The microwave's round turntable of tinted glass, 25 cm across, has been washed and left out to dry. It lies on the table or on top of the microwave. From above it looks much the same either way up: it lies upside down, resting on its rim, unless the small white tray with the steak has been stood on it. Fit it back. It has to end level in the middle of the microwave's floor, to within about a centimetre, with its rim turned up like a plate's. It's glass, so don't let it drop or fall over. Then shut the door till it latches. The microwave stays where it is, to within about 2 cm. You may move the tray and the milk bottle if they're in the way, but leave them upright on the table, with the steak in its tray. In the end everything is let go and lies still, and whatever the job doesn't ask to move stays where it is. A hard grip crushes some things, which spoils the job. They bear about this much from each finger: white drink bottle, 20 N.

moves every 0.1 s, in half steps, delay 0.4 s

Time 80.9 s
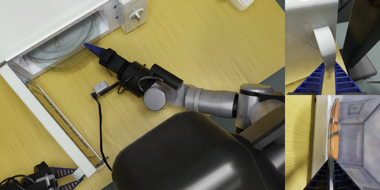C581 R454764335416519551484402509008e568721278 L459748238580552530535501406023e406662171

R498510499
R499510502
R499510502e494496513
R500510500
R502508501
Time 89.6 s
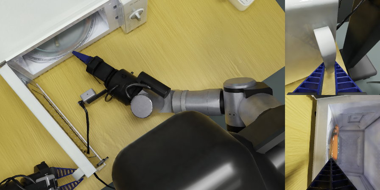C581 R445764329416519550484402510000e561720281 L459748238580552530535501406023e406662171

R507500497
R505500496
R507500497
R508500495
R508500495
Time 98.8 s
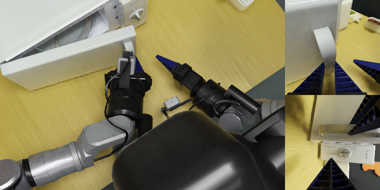C581 R509757324421519559485402511000e611700277 L491746322504551586600500495023e431696233

L487500527500488500490
L489500521500490500490
L488500518499492502490
L488500518499492502490
L488500518502492501490
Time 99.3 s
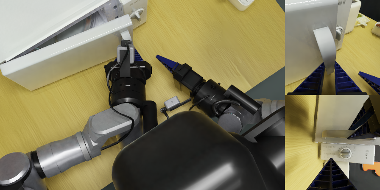C581 R509757324421519559485402511000e611700277 L489746329496550586600500504023e436697237

L488500518502492501490
L489500517500492500490
L489500514500492500490
L490500512499494502490
L490500512499494502490
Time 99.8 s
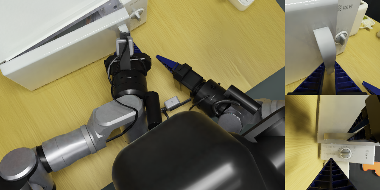C581 R509757324421519559484402511000e611700277 L488746333492550586600500509023e439697239

L491500511
L490500508502494501490
L490500508
L492500509e505490510
L492500509499496502490e504490512
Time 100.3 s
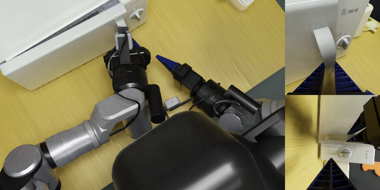C581 R509757324421519559484402511000e611700277 L487746336489550586599500513023e441696241

L492500509499496502490
L491500506500494500490
L491500506
L493500507
L493500507499496502490
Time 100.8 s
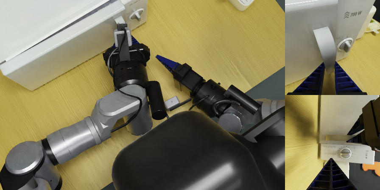C581 R509757324421519559484402511000e611700277 L486746338486550585599500516023e443695242

L493500507499494502490
L493500507
L493500503
L494500501
L496500499
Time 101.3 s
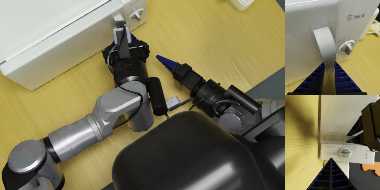C581 R509757324421519559484402511000e611700277 L485746340484550585598500518023e444695243

L496500499
L496500499
L496500499
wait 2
L497500501500498500524
L497500501500498500524
L497500501502500501519
L494500501
L496500499
hold
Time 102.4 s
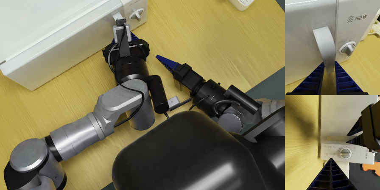C581 R509757324421519559484402511000e611700277 L485746340484550585598500519043e445695243

hold
L504488479
L508474455
L514470449
L513472454
L507484474
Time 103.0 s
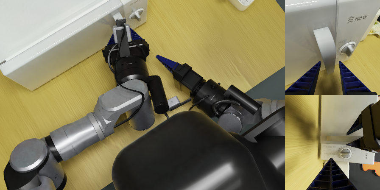C581 R509757324421519559484402511000e611700277 L485744337483550585598500519044e443695243

L503496492
hold
hold
hold
hold
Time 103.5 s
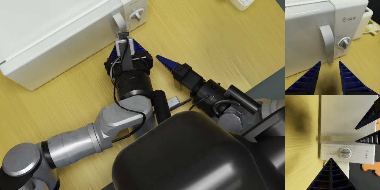C581 R509757324421519559484402511000e611700277 L487740330484550585598500519044e441695241

hold
hold
hold
hold
hold
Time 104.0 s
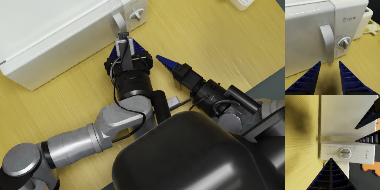C581 R509757324421519559484402511000e611700277 L487740330484550585598500519044e441695241

hold
hold
hold
hold
hold
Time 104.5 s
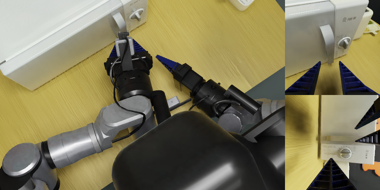C581 R509757324421519559484402511000e611700277 L487740330484550585598500519044e441695241

done
